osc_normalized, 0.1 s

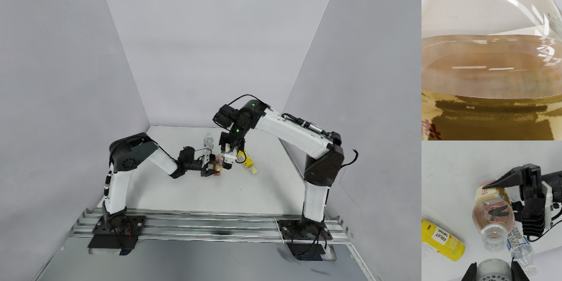R 240 -57 250, 25 18 -95, 13 97 22, 28. L 269 -25 97, 11 -97 -22, -97 -6 -22, 54. Camera -174 13 676, 75 0 -66, 2 -100 1

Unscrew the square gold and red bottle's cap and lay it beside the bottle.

[-0.001, 0.000, 0.003, 0.000, 0.000, 0.000, 1.00, 0.001, 0.001, -0.002, 0.000, 0.000, 0.000, 0.75]
